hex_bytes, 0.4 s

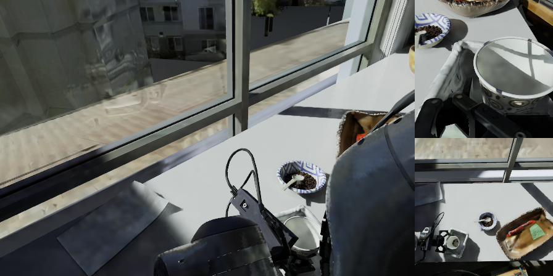R 168 551 380, 75 46 48, 53 2 -85, 88. Camera 649, -3 56 83, 100 6 0

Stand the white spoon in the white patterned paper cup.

96A7E94DC8067F5801000
